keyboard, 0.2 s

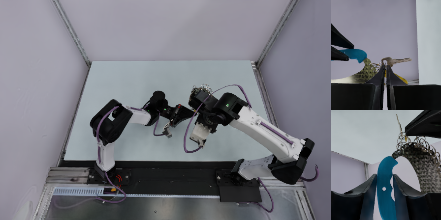R 179 679 395, 4 91 42, -87 -17 45, 27. L 117 763 422, 91 4 -42, 3 98 17, 2. Camera 939, -2 86 51, 100 2 0

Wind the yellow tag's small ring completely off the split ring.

R> x27 L> x2
